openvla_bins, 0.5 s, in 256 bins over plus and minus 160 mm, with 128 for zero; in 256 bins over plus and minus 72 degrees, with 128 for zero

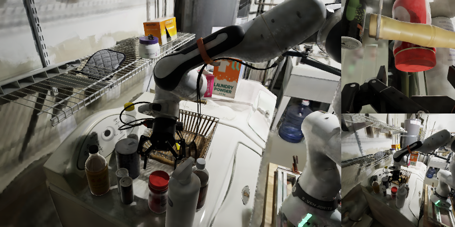R -32 177 662, -10 97 -24, 99 8 -8, 84. Camera 639, 4 -85 -52

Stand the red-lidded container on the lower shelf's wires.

127 141 128 128 128 128 255
